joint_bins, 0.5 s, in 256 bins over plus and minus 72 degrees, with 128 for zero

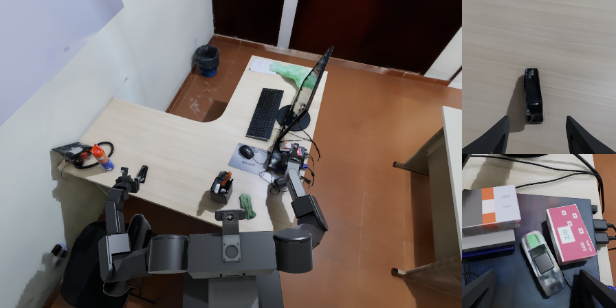R joints -30 27 24 -71 -33 -28 44, 593 -365 48, 71 -22 -67, -29 -96 0, 77. L joints 5 -44 11 81 45 -24 -41, 463 483 114, 81 -15 -56, -17 -99 1, 52. Camera -189 3 1321, 54 -2 -84, -4 -100 -1

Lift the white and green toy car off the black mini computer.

128 128 128 128 128 129 128 139 128 128 128 128 128 128 128 136
